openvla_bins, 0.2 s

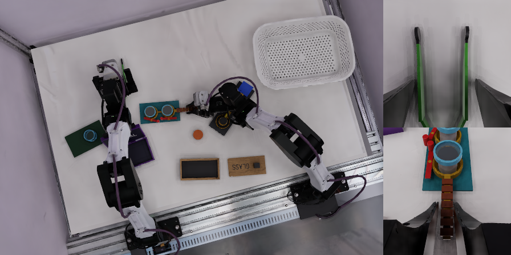R -11 -67 1307, -96 10 25, -8 -99 9, 15. L -271 -174 1319, -20 -74 65, 97 -25 2, 79. Camera 1322, 0 -9 -100

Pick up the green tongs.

129 127 127 128 128 128 0 128 128 128 128 128 128 236
